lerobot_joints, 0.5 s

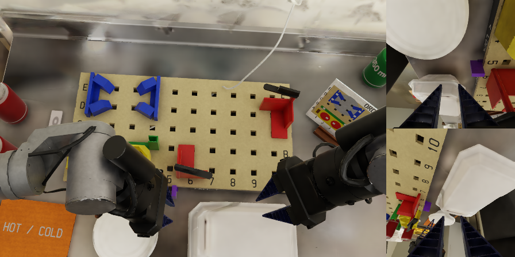R joints -48 -80 43 -122 -109 68 21, 257 -144 146, -13 44 -89, -90 -42 -8, 29. L joints -57 56 -55 -127 80 75 -77, 241 39 93, -10 -32 -94, 100 -5 -9, 30. Camera 149 13 857, 34 -2 -94, 5 -100 3
{"right_j1.pos": -48.2, "right_j2.pos": -80.4, "right_j3.pos": 43.1, "right_j4.pos": -121.5, "right_j5.pos": -108.5, "right_j6.pos": 68.2, "right_j7.pos": 20.5, "right_grip.pos": 28, "left_j1.pos": -57.0, "left_j2.pos": 56.0, "left_j3.pos": -54.8, "left_j4.pos": -127.3, "left_j5.pos": 79.7, "left_j6.pos": 75.1, "left_j7.pos": -77.3, "left_grip.pos": 29}

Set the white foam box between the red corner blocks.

{"right_j1.pos": -27.2, "right_j2.pos": -100.7, "right_j3.pos": 42.6, "right_j4.pos": -123.9, "right_j5.pos": -120.1, "right_j6.pos": 54.6, "right_j7.pos": 11.9, "right_grip.pos": 29, "left_j1.pos": -54.3, "left_j2.pos": 51.1, "left_j3.pos": -56.5, "left_j4.pos": -127.8, "left_j5.pos": 76.2, "left_j6.pos": 75.2, "left_j7.pos": -82.3, "left_grip.pos": 29}
